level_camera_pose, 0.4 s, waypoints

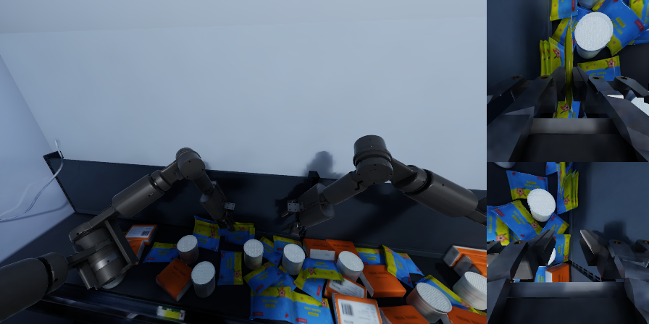R 154 449 433, -32 85 42, 12 -41 91, 38. L -42 515 476, 35 93 12, -13 18 -98, 8. Base. Camera 653, 0 44 90, 100 -1 0
R538612358468585542512459591038 L489629369535593512487518402008 B500500500

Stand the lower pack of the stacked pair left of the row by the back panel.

R538612358468585542512459591040 L491633369535593509487514402002
